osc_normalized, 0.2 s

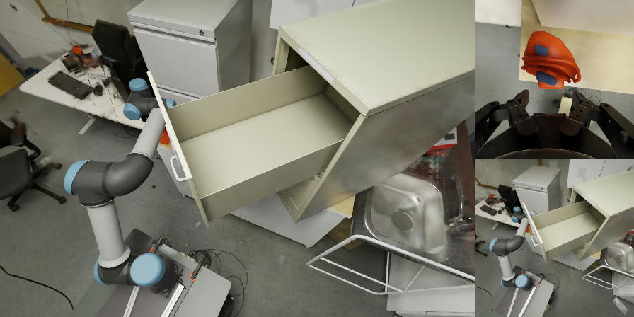R 603 408 152, -2 0 -100, 16 -99 0, 70. Camera 43 -382 1114, 49 25 -83, 44 -90 -1

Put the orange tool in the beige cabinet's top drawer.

[-0.007, -0.002, -0.139, 0.000, 0.000, 0.000, -0.66]
